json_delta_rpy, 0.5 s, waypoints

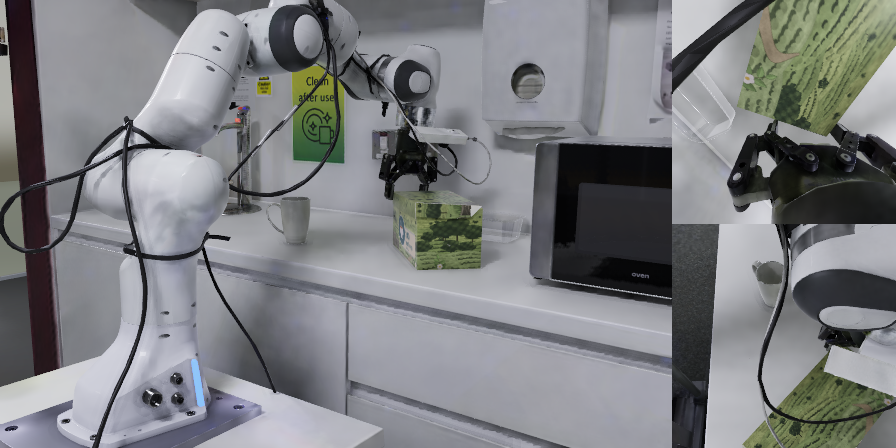R 705 27 102, -5 9 -100, -93 36 7, 88. Camera -584 -825 321, 76 63 -18, 64 -77 0

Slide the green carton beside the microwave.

{"arm": {"position": {"x": 20.8, "y": -91.4, "z": -5.1}, "rotation": {"roll": -1.6, "pitch": 0.5, "yaw": -20.6}}}
